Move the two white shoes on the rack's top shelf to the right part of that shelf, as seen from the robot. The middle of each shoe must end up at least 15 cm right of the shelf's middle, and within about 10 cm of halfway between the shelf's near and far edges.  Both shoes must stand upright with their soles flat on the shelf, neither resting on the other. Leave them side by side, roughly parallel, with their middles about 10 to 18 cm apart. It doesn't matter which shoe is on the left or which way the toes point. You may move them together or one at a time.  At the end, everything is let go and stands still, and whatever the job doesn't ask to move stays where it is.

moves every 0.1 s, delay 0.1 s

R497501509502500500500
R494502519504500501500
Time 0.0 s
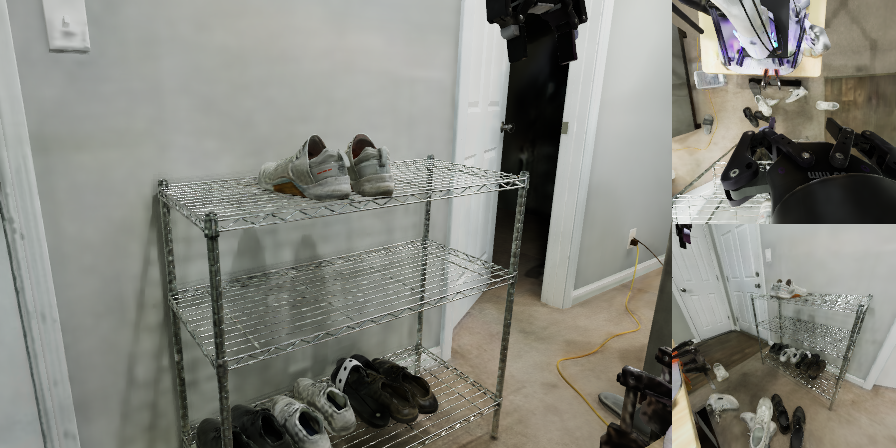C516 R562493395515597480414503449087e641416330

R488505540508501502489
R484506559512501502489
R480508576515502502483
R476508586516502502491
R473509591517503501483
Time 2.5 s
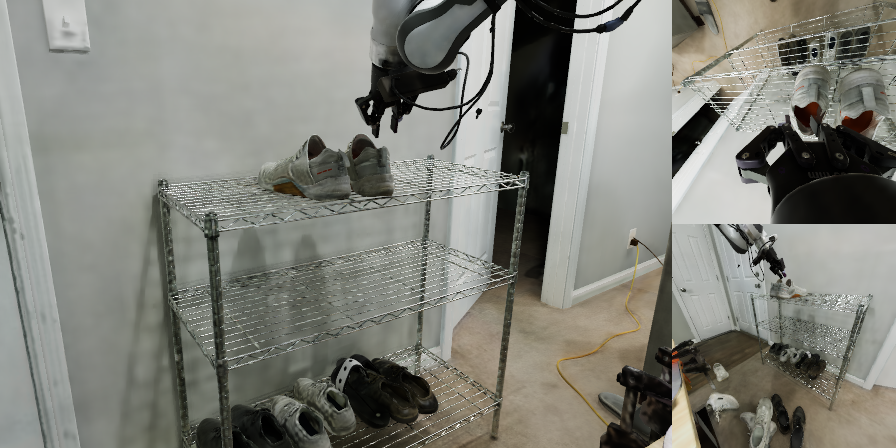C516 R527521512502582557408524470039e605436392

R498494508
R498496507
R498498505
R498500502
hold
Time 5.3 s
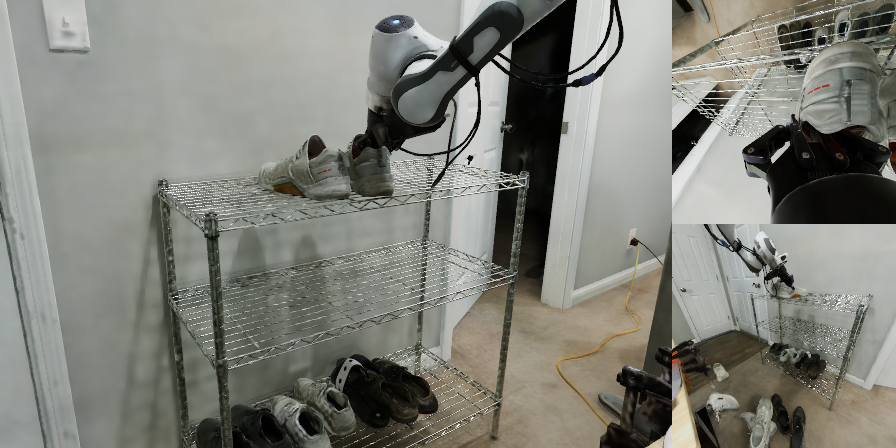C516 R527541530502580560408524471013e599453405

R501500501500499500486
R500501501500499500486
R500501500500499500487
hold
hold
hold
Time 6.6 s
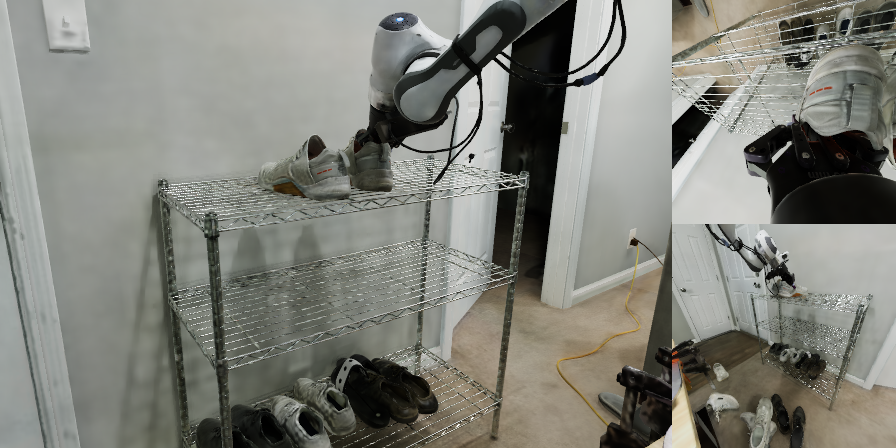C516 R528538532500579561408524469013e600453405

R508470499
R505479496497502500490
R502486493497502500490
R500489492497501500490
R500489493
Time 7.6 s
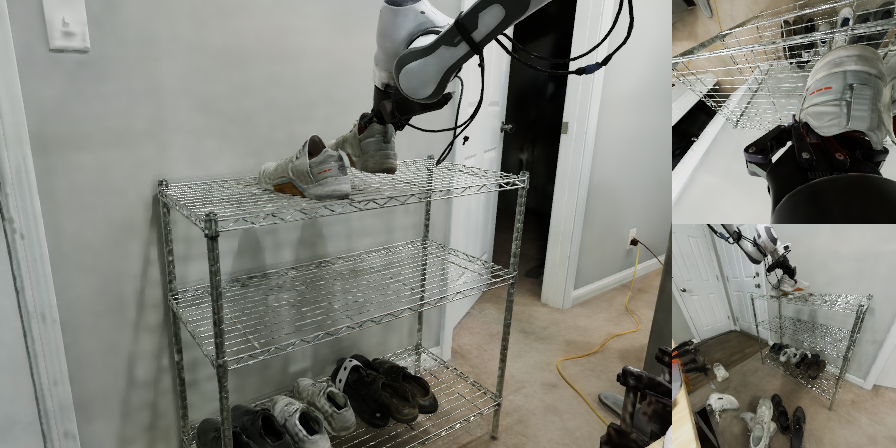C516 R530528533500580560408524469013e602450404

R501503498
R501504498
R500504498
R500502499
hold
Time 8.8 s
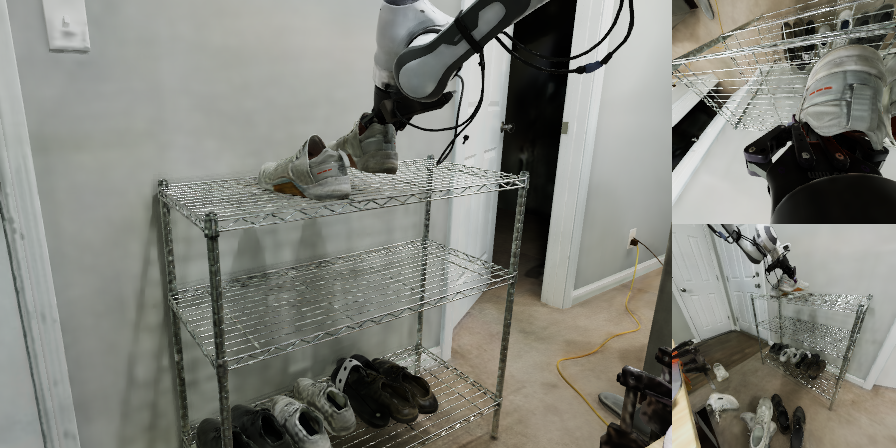C516 R530529532501580560408524469013e602450404

R515499510
R532498521
R547498530500498501490
R561498539500496501490
R570498544500495501490
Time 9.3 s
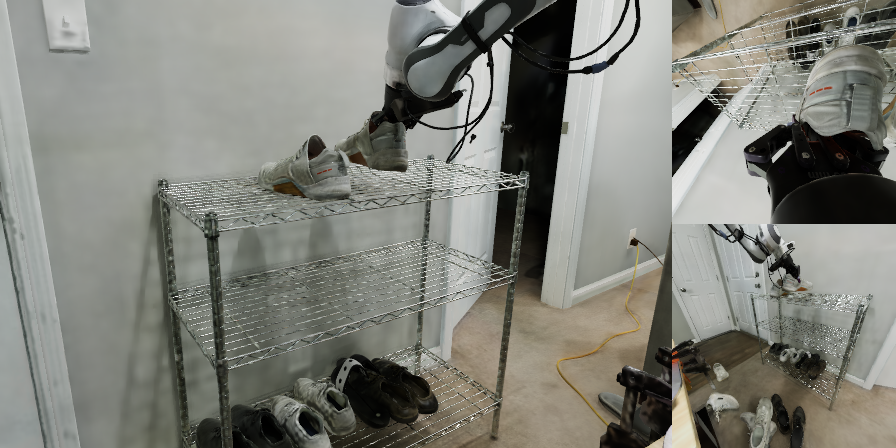C516 R539528538502580560408525470013e605449405

R572498545500495501490
R569499544499495501490
R564500545499495502490
R561502547500494502490
R559502552500494503490
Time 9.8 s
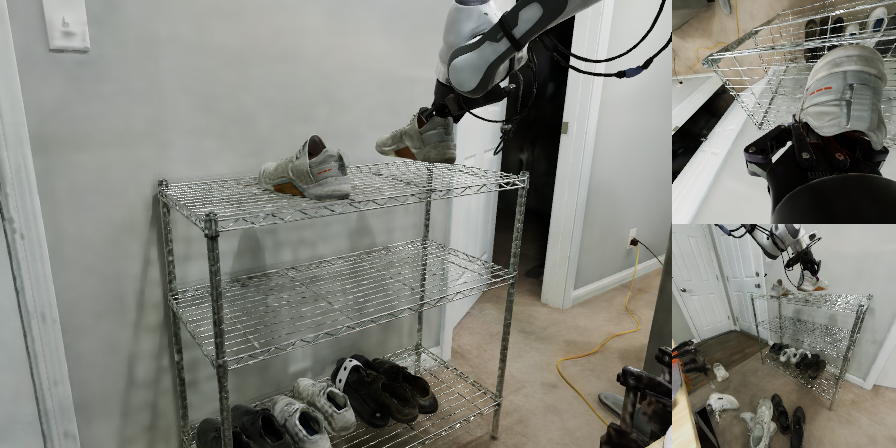C516 R570526553501580560409526467013e617450411

R560502556501495503490
R561502558501495503490
R563503559501496503490
R557509554500496503490
R550515550500497503490
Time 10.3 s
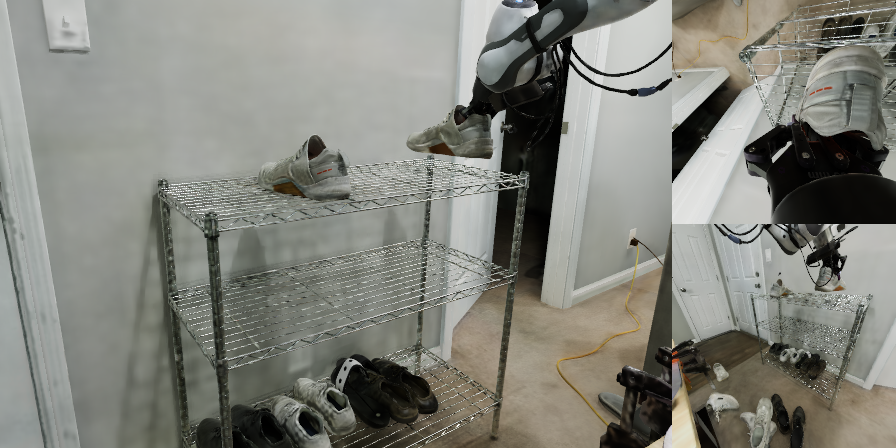C516 R598526570498580559412526461013e628460418

R534526539501498504490
R521534530501499504490
R510535521501499504490
R505530516501499504490
R503522513501500504490
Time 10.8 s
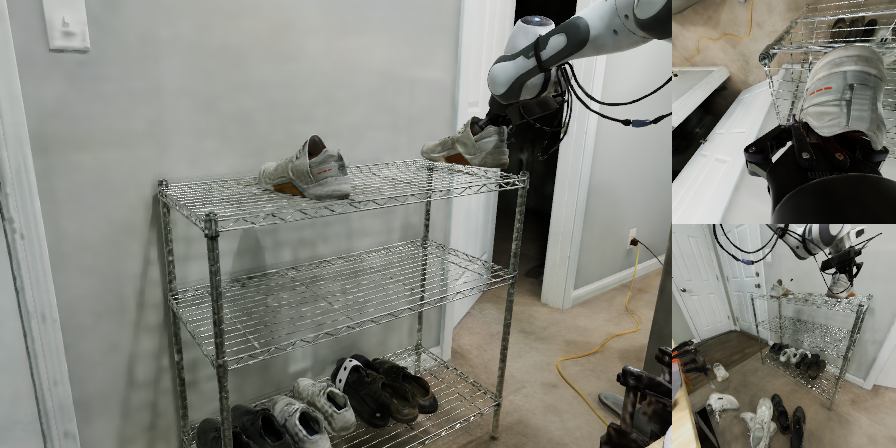C516 R606534577497581559412526460013e632472424

R503516512502500503490
R503510511502500503490
R503506511502500503490
R504503508502500503527
R506501505502500503527
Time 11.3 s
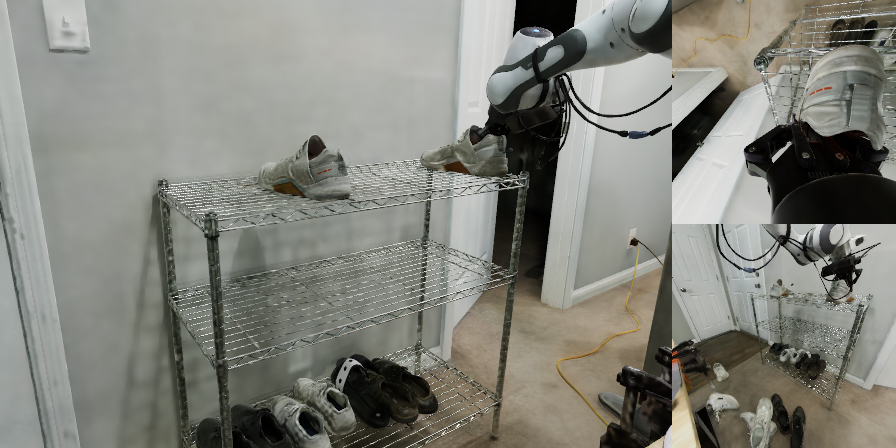C516 R607539578496581558412525459013e632476425

R506502504502500503527
R507505502501500503518
R507508500499500502509
R506509499
R506510498
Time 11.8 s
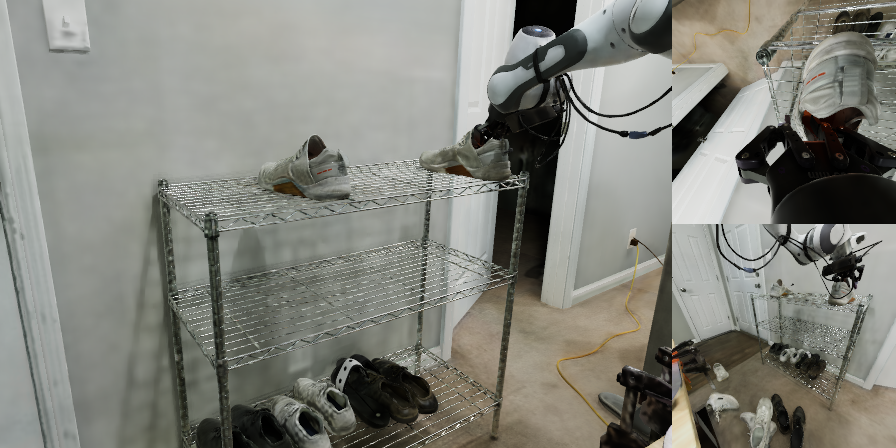C516 R607537579495579561412526460040e632476425

R506510498
R505510498
R504509498
R502507499
R500504500
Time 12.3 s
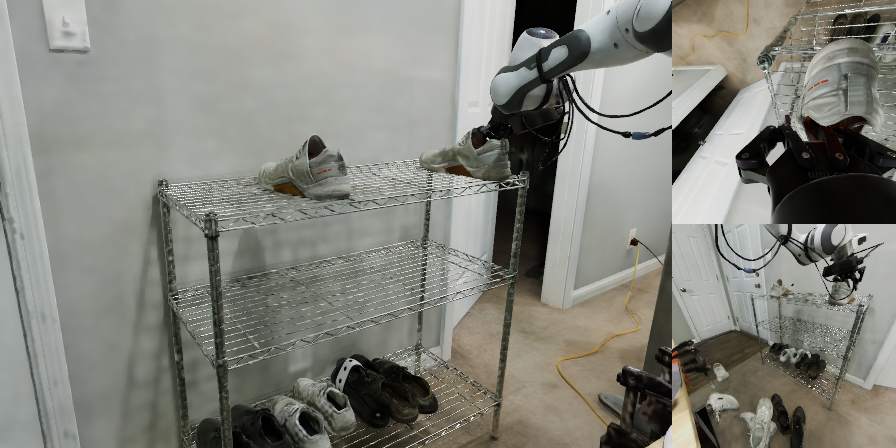C516 R608539579494580560412524460040e633476425

R499502500
hold
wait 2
R501492496
R501484490
R502472482
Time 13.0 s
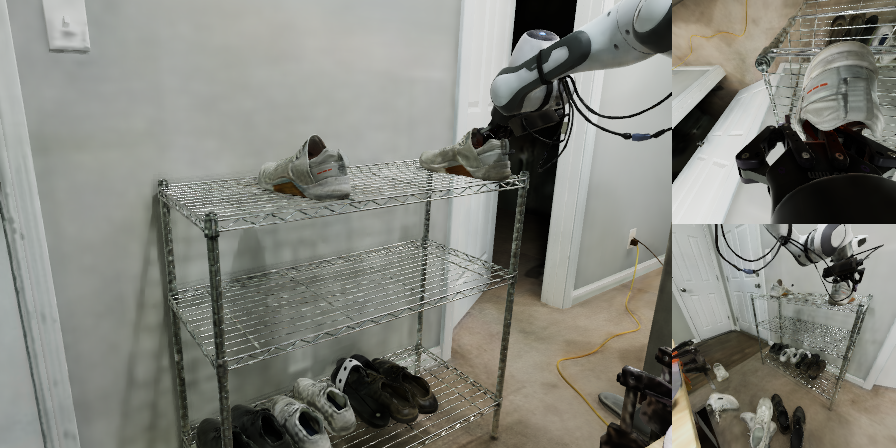C516 R608539578494580559412523459040e634475425

R503462473
R504453464
R506448455
R496449446498501501500
R485452439497501503500
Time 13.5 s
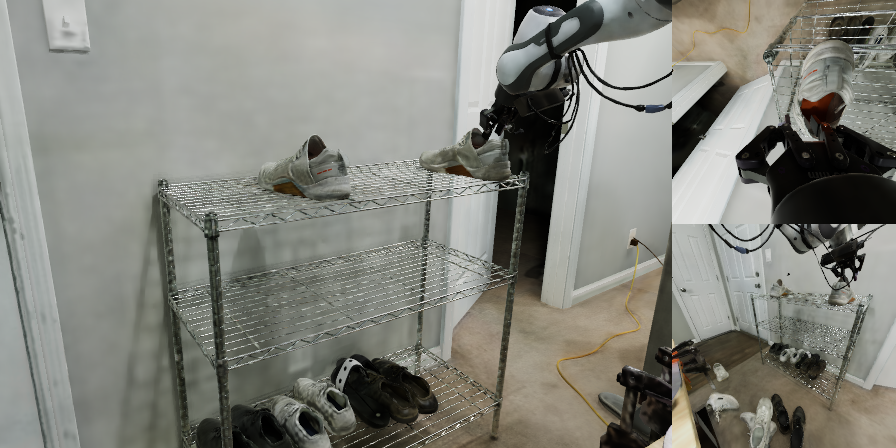C516 R607523572493579560413525457040e635460419

R463466436494499505500
R445479436492498506500
R434491438490497507500
R430497440490497507500
R430498444489497507500
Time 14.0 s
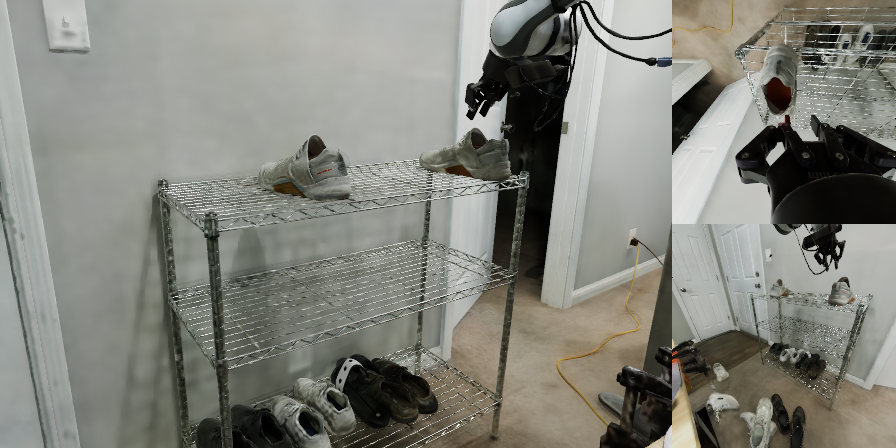C516 R588514555484582554415516450040e634445410

R431497447489497508500
R432496449489497508500
R432497451489496508500
R432499452490497507500
R431500454490497507500
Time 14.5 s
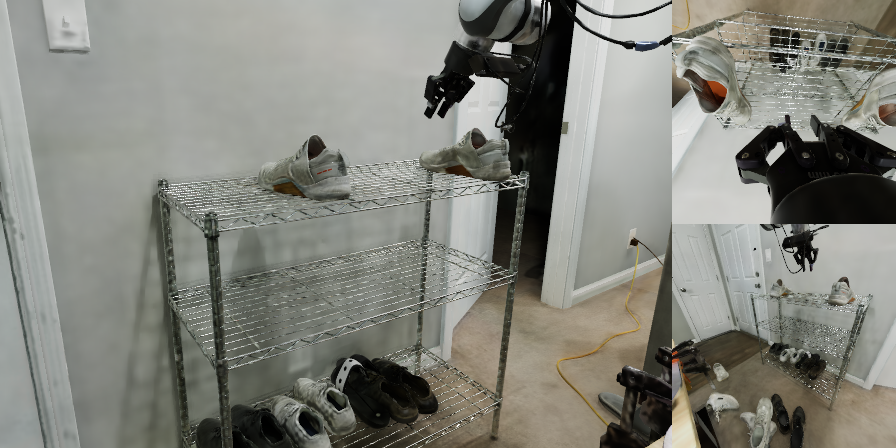C516 R557513537469586541420500441040e629441406

R430502455491497506500
R430504456491498506500
R429506458491498506500
R428508460491499506500
R427510463492499506500
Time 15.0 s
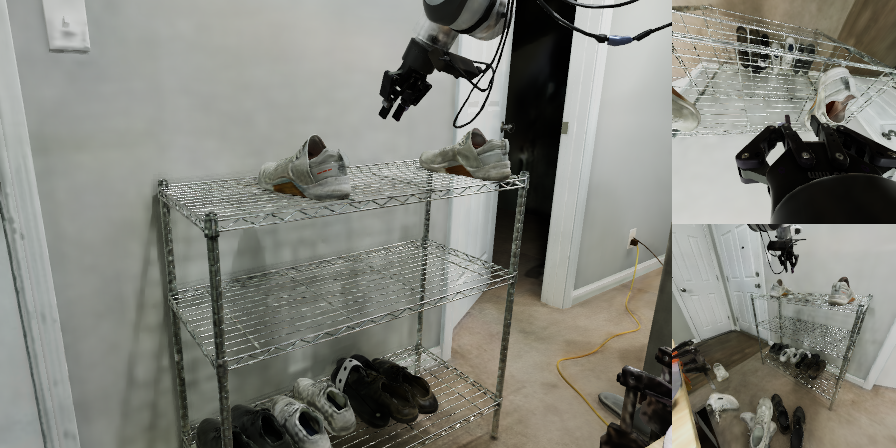C516 R528513519460587529426487434040e622441405

R426511465492499507500
R429510470492499507500
R433510475492499506500
R449507484493501505500
R461505492494502504500
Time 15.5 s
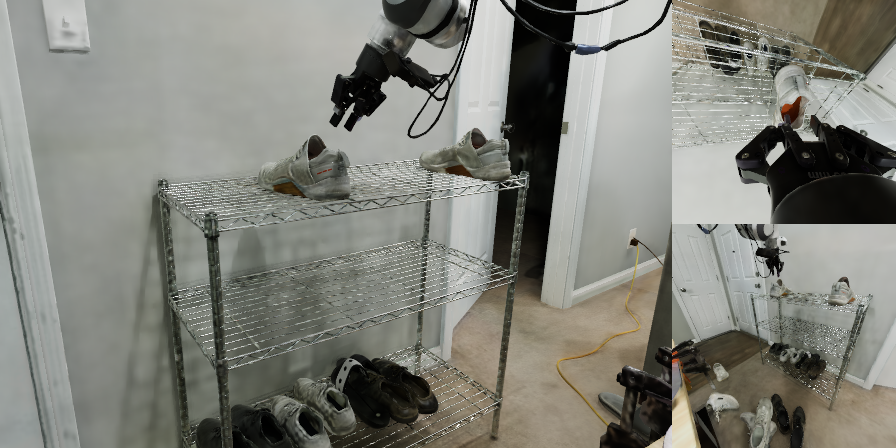C516 R499518502452586518433476430040e612446406

R478503500496503503500
R490501505497504502500
R497500507498504502500
R499499507498504501500
R499499506498504501500
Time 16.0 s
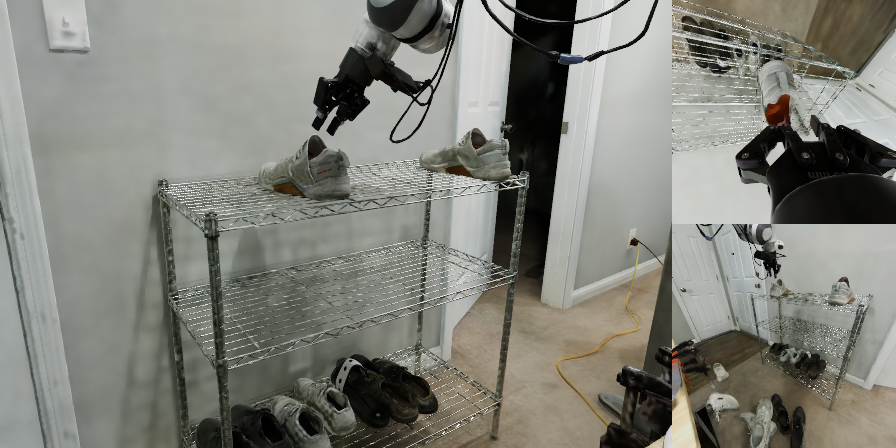C516 R493519501450585516433474430040e609449407

R499499506498504501500
R499500505498503501500
R499500503
hold
hold
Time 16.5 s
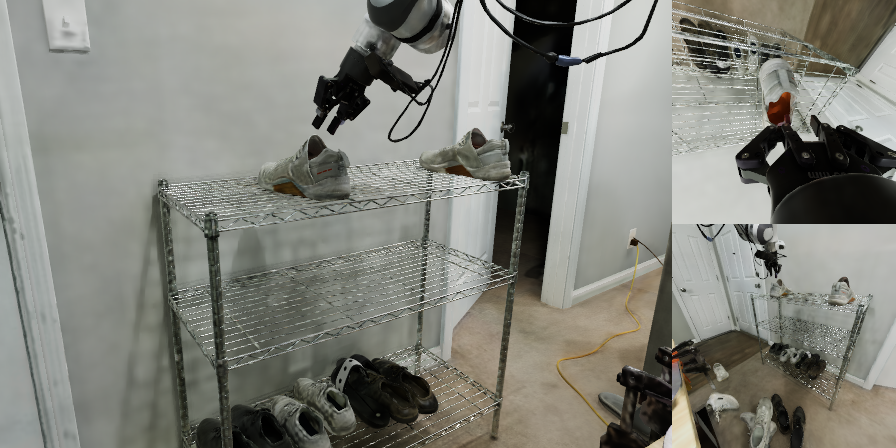C516 R493518502449585516432472433040e609450408

hold
hold
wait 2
R502501501
R502501501
hold
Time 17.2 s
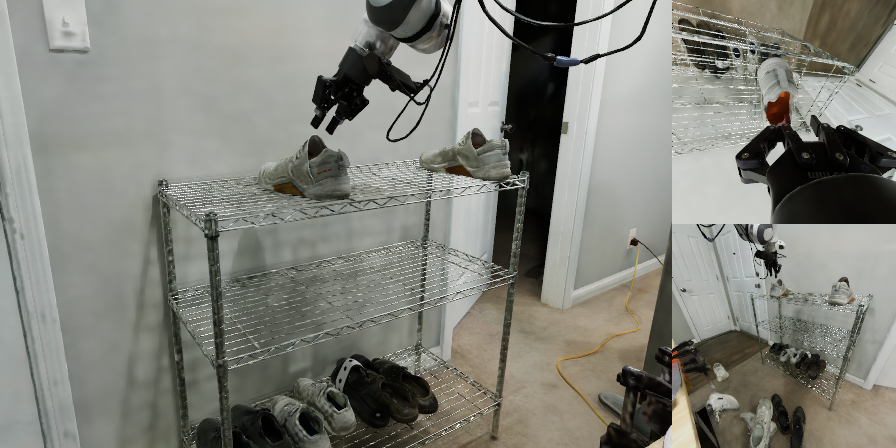C516 R493518502449585516432471433040e609450408

hold
hold
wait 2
R494507502
R489514505
R481523508
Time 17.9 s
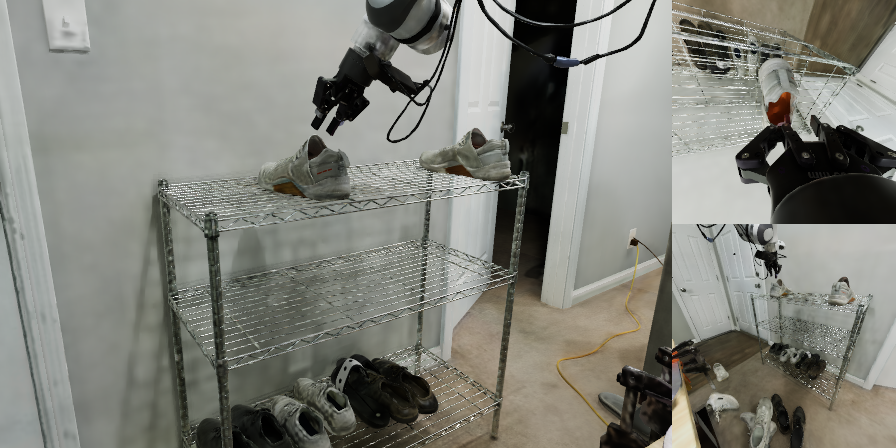C516 R493519502450585516431472433040e608451408

R476530511
R475533512
R476534513
R478534513
R480533513
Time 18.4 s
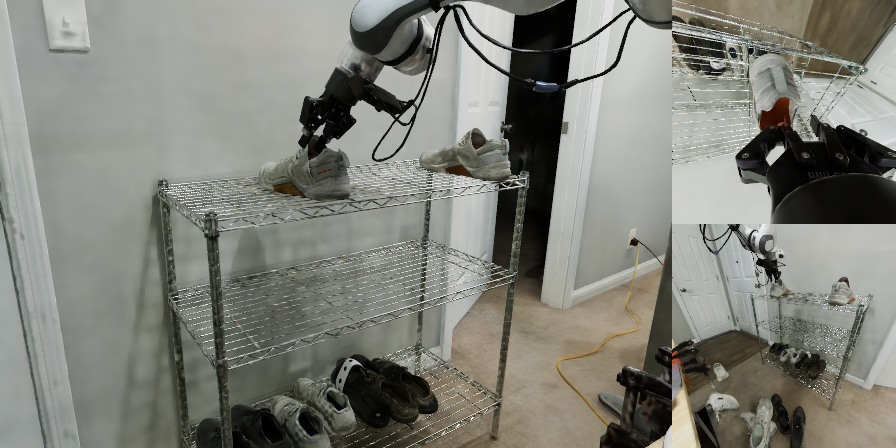C516 R485529503449585514432471433040e602460410

R484529513
R487525512
R490521511
R492519510
R495513509
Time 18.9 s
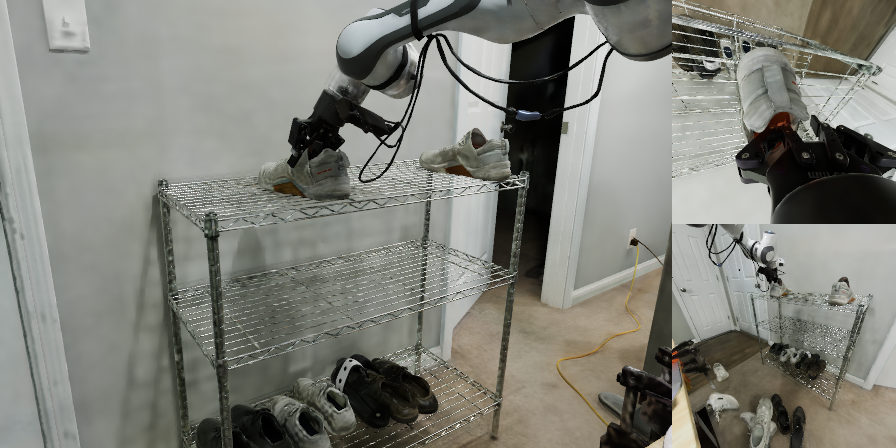C516 R480539504449585513432470433040e596469412

R498508509503500499500
R500504509503500499460
R501502509503500499460
R502502508503500499463
R502503507503500499473
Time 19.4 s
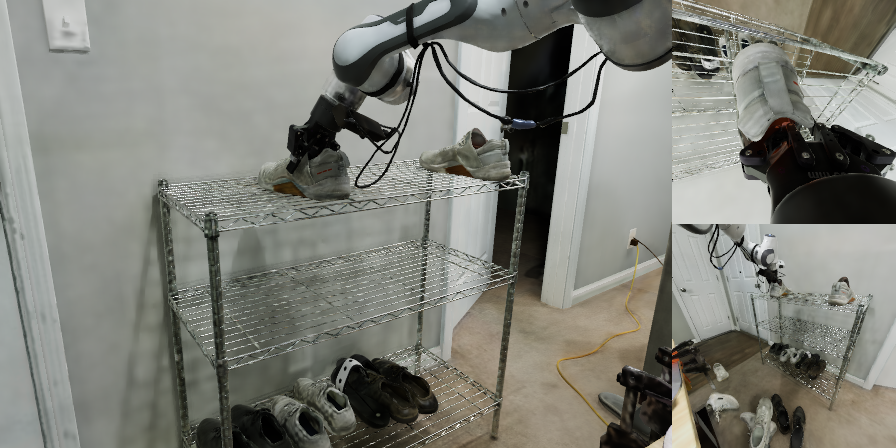C516 R478541505449585514432470433022e595472412

R501503505502500499482
R500502504501501500486
R501502503500501500486
R501502502500501500486
R501502501
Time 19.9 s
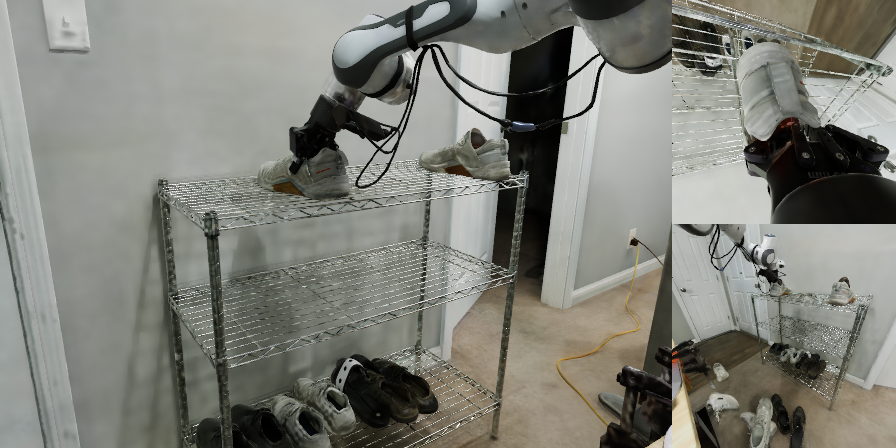C516 R479541506450585516432472432013e594473412

R501502501
R501502501
R501502501
R501496501
R502489501
R505478503
R507467505
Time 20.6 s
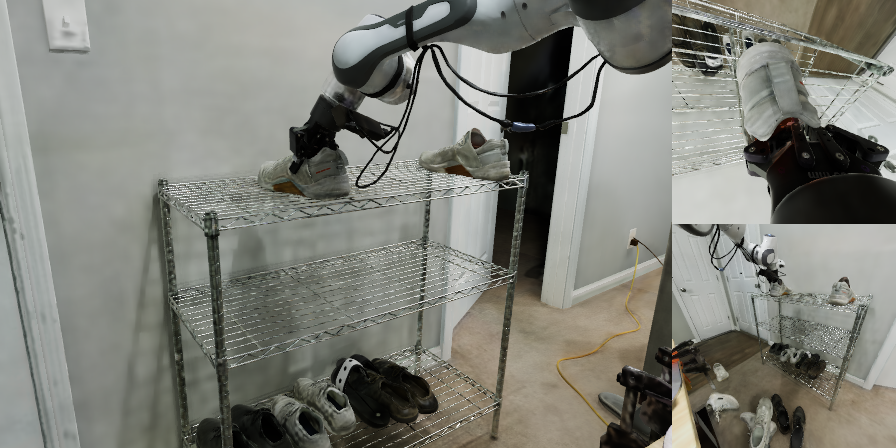C516 R479541506450585516432473432013e594473412

R509463506
R510462506
R508469501
R505476497
R502481494
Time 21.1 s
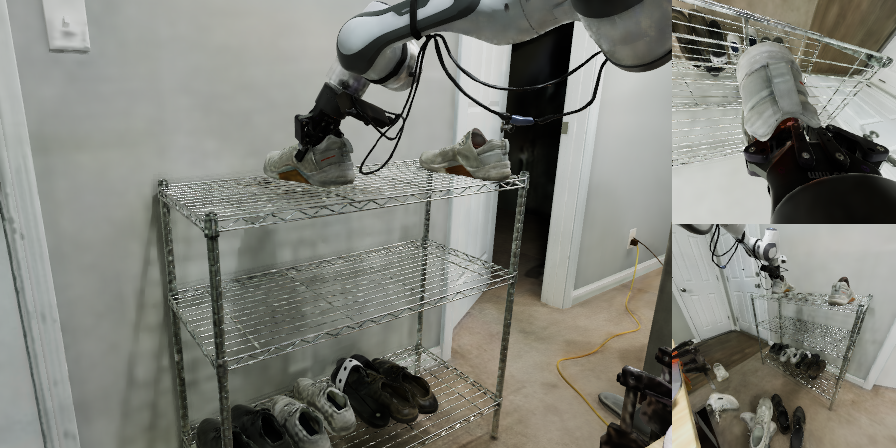C516 R482535510451585517431474433013e595472412

R500484493
R500484493
R500485493
R501489494
R502495495
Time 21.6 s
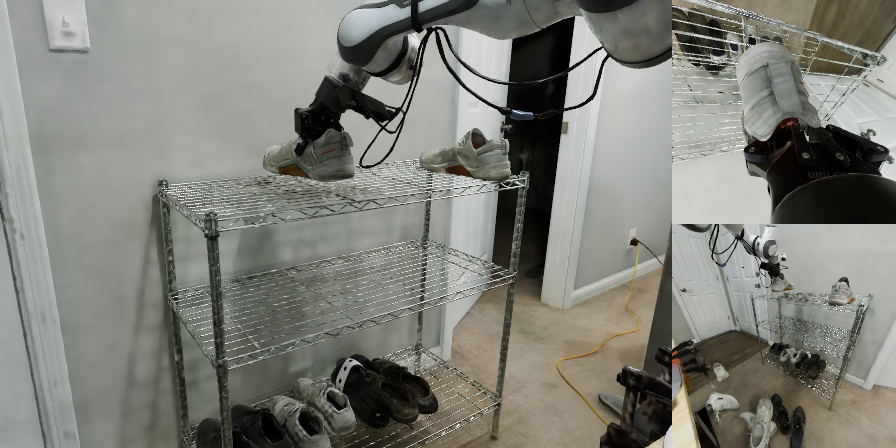C516 R481531509450585517431473432013e596470412

R502500496
R502503497
R501503498
hold
hold
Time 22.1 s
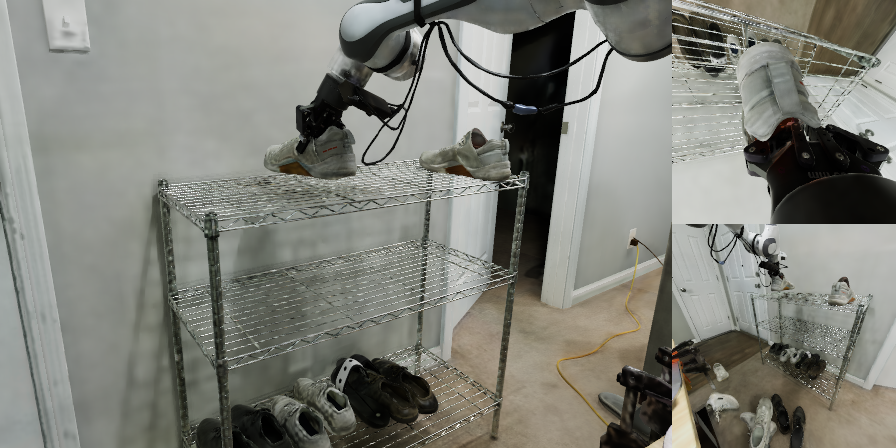C516 R482531508451586515431472433013e596469412

R498498501
R498498502
R498499502
R498500502
R498500501
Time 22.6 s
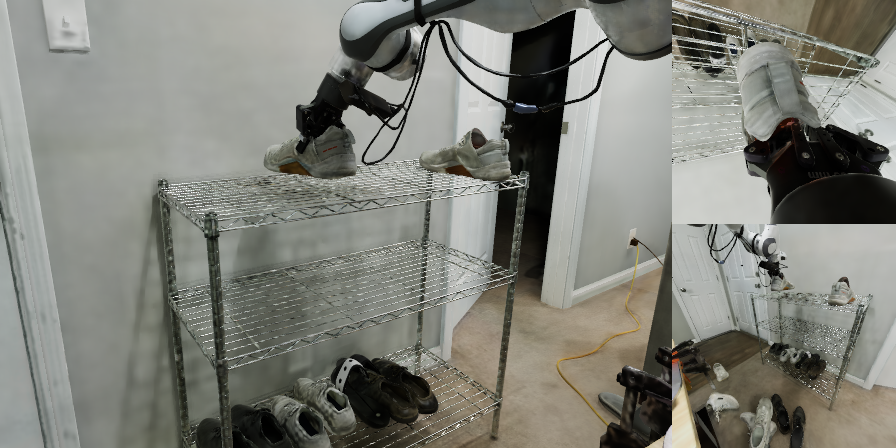C516 R482530508450585515432472433013e597468412

R499501501
hold
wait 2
R508500505
R516500510
R534499520500501500490
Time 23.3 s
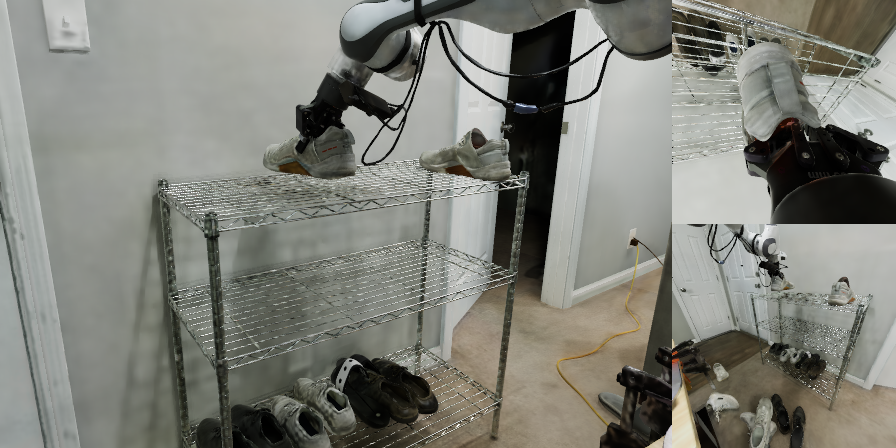C516 R482531509450585516432472432013e597468412

R550498528
R565496534499502500490
R573494537499502500490
R576494537499502500490
R576494535499502499490
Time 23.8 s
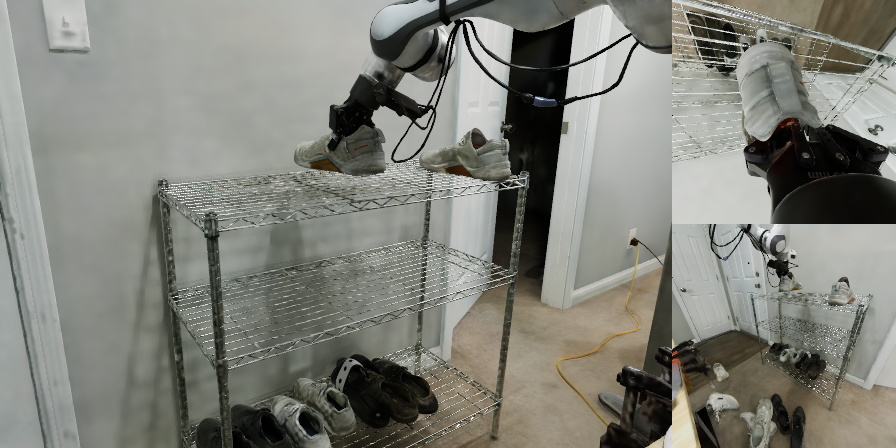C516 R503530522450585518430472434013e606466415

R574495532
R572495530498501499490
R571495531
R571494532498501500490
R570494534
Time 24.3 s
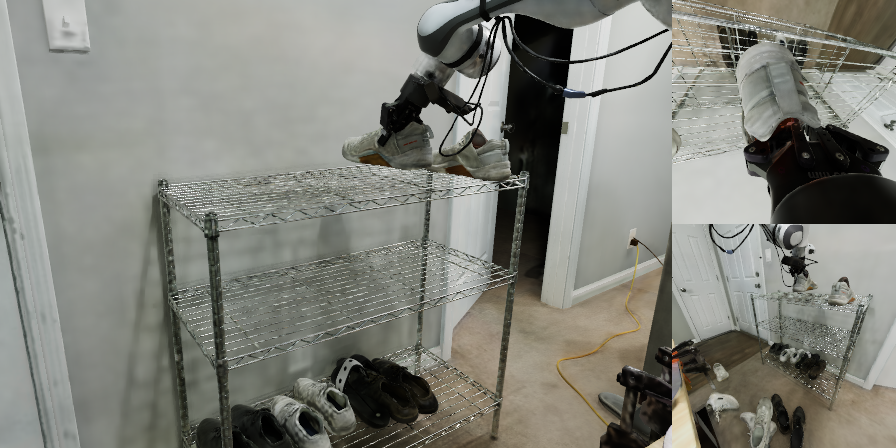C516 R532530537451585520427473437013e619464419

R569494537498501501490
R559500536
R550509535499501501490
R532523527
R518534519
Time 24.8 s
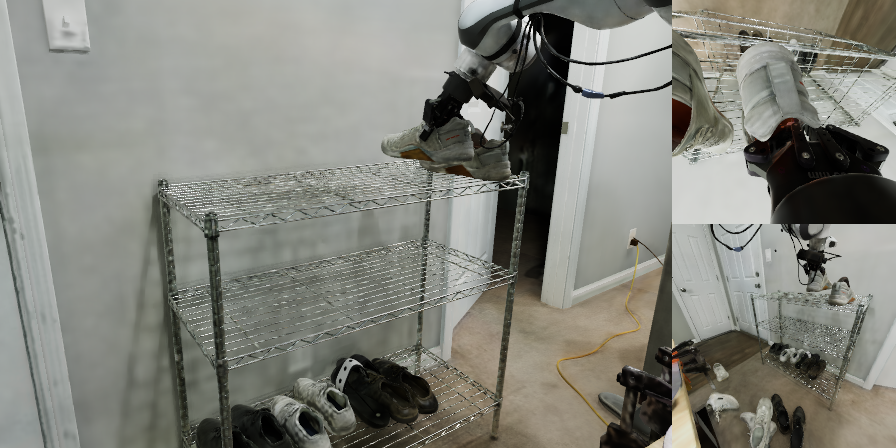C516 R560529550452585521426473438013e627468422

R506534512
R501529508
R499521509
R498516509
R498510509
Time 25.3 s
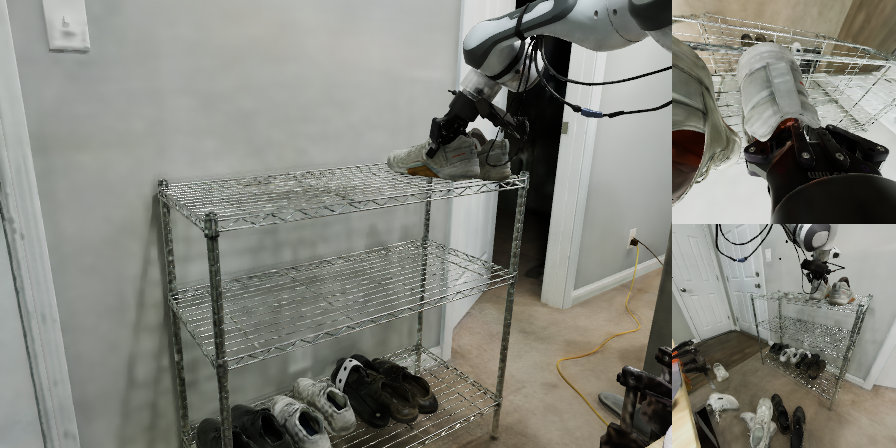C516 R562539550452586519426472438013e628474424

R497506508
R499502505501501501527
R501500503501501501527
R501501502501501501526
R501504499499500500518
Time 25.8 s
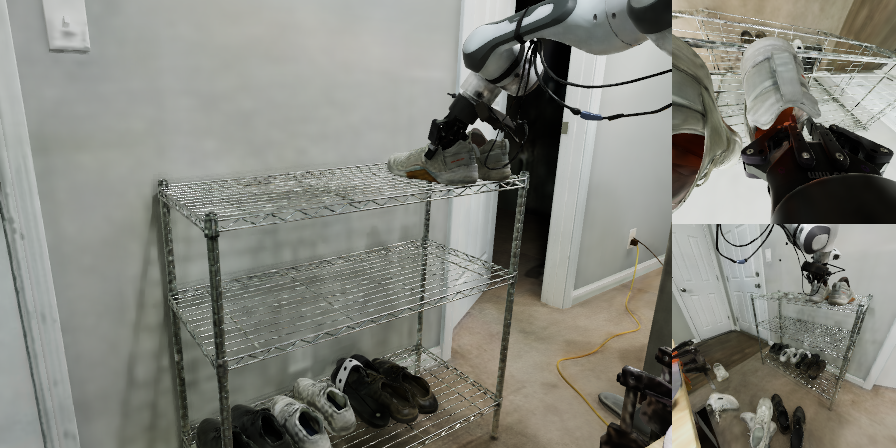C516 R562540552451585521426472438026e628475424

R502506497498500499509
R502507496
R502507496
R502507496
R502507496
R502506496
R503505497
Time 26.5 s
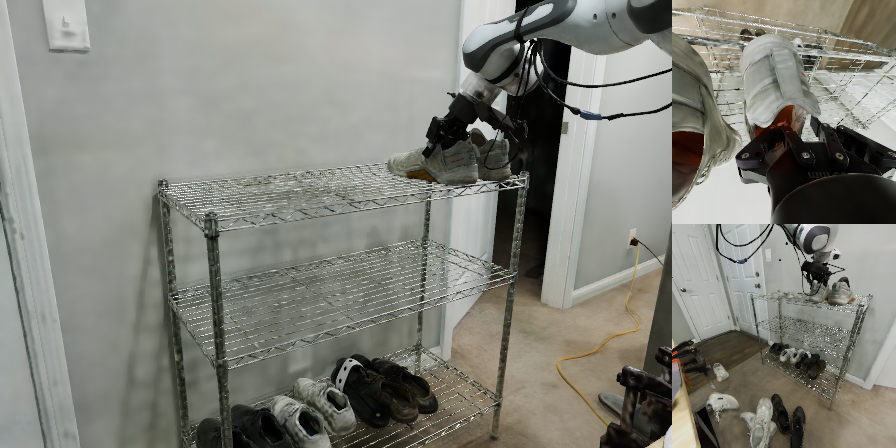C516 R562540552451585520427472438040e628475424

R503503499
R502502500
hold
hold
R504492499
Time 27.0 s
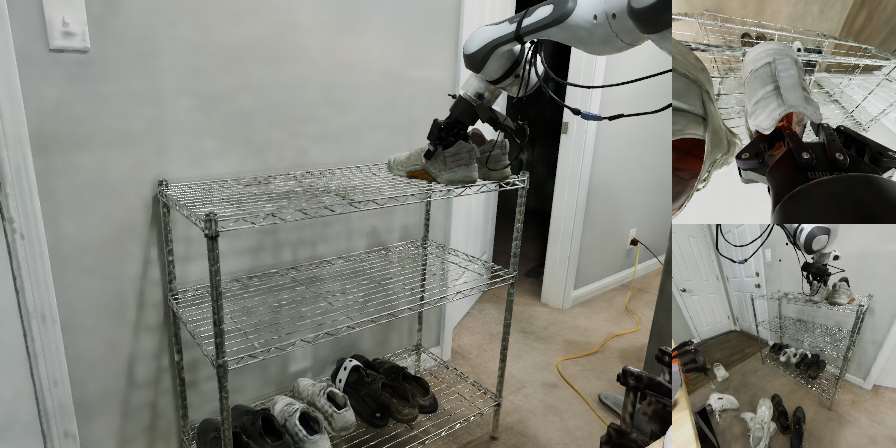C516 R562541551451585519427472438040e628474424

R508484498
R514473495
R518463492
R522455487
R523450483
R525447473499499501516
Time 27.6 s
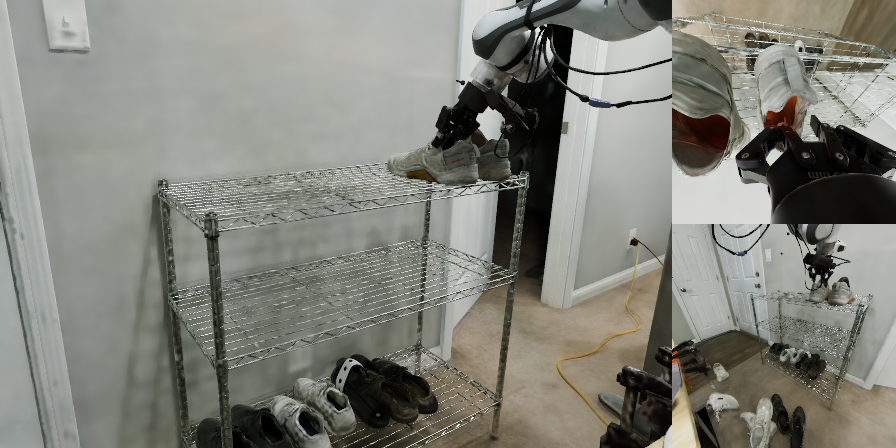C516 R569531552452585521425473439040e631468422

R527446464499499501516
R528450453499498500535
R528455446499497499526
R522466449499497498529
R517476455500497498519
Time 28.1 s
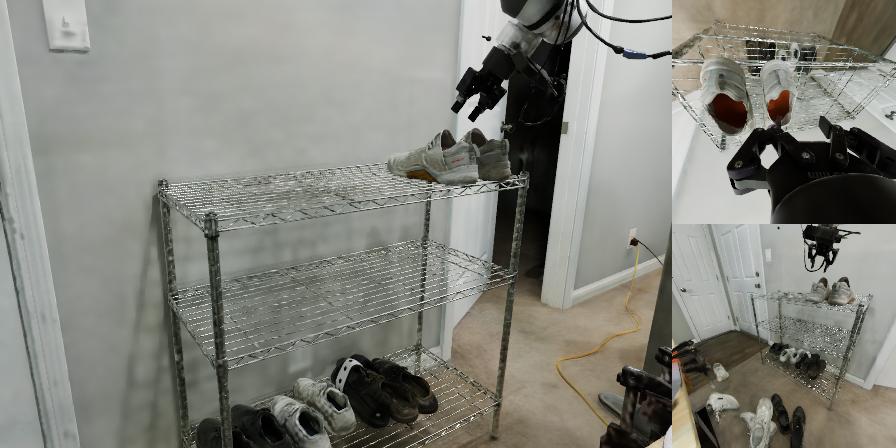C516 R579512543450584521425471440072e639451414

R508488467500497498510
R502495477
R498499486
R496499492502498501500
R496497495503498501500
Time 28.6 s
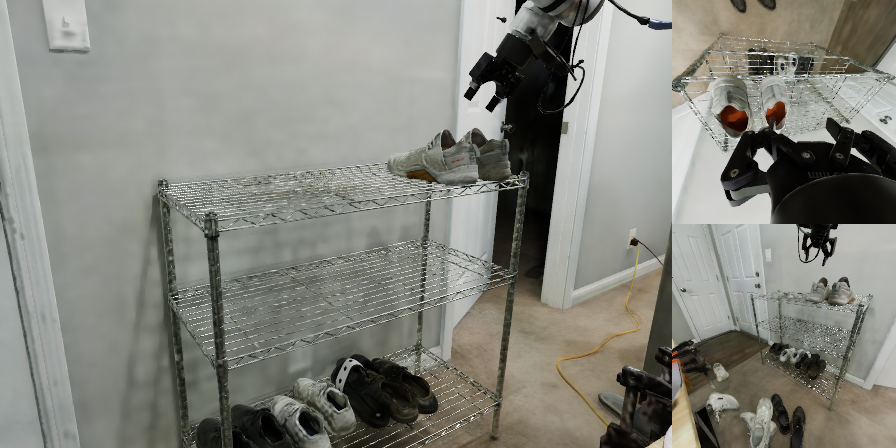C516 R583508534452586519425471441087e642441407

R496495497503498501500
R497495498503498501500
R498495499
R499497500
hold
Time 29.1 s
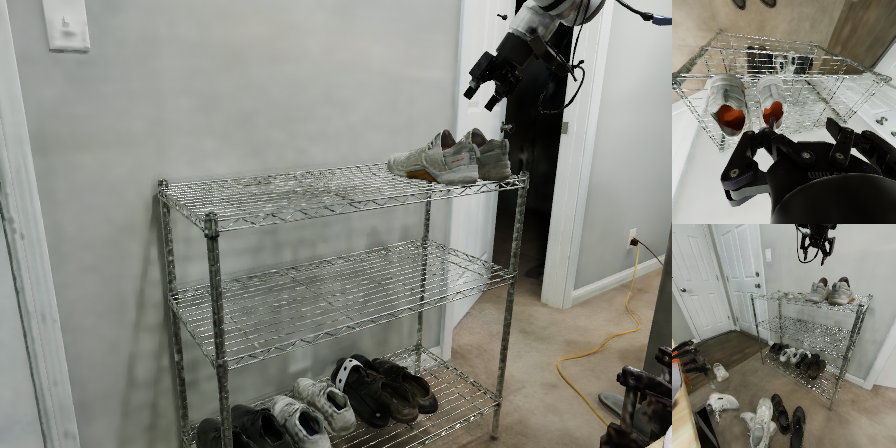C516 R582508533451585519426472438087e643440405

hold
hold
hold
hold
hold
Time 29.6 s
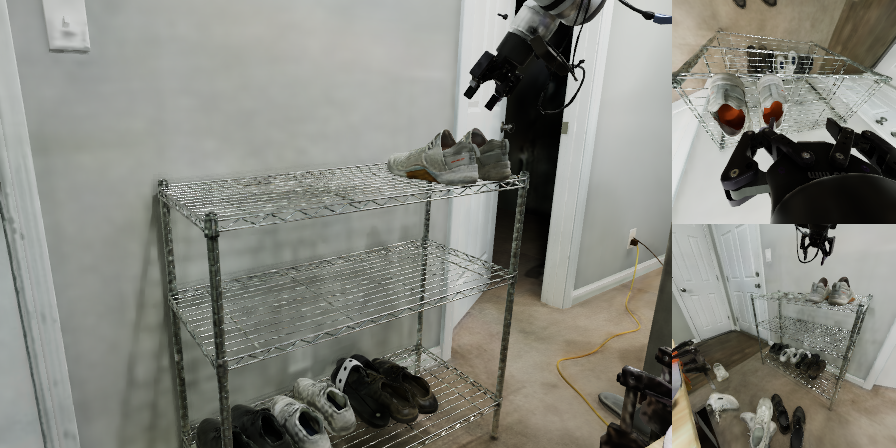C516 R582507533451585520427472438087e643440405

hold
hold
hold
hold
hold
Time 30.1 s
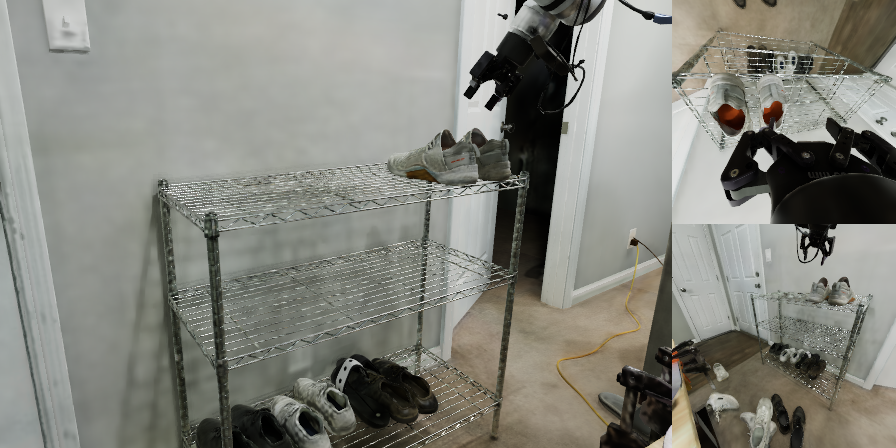C516 R582507533451585520427472438087e643440405

hold
hold
hold
hold
hold
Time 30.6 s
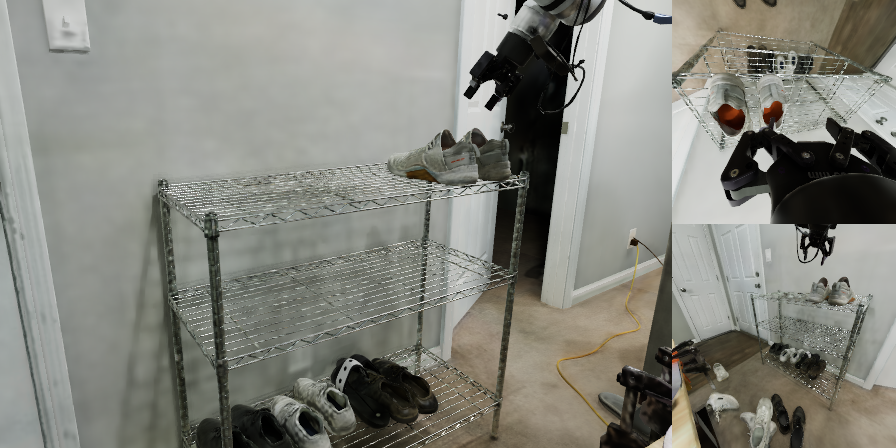C516 R582507533451585520427472438087e643440405

done
